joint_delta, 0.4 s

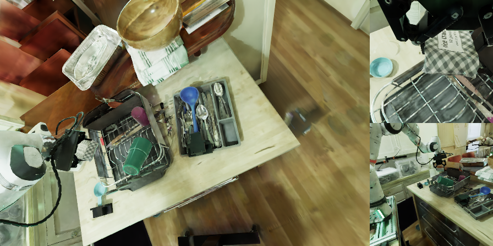R joints 16 27 7 -100 -7 135 -43, 643 258 183, 12 2 -99, 92 -36 11, 79. Camera 432 -375 766, 34 29 -89, -12 -93 -34

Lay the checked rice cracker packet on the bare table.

R582502464489466504729501
